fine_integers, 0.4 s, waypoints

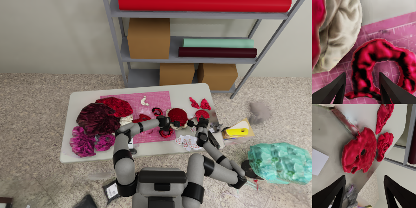R 471 -320 77, 75 -19 -64, 62 -16 77, 53. L 435 -53 18, -3 -17 -99, -99 14 0, 45. Camera -91 24 1344, 49 1 -87, 2 -100 0
47066,-31964,7748,18683,14416,6844,5323,43547,-5290,1759,19677,-22757,1661,4513

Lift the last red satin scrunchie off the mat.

46605,-31939,8971,18743,14345,6749,5433,43521,-5397,1383,19562,-22765,1759,4584
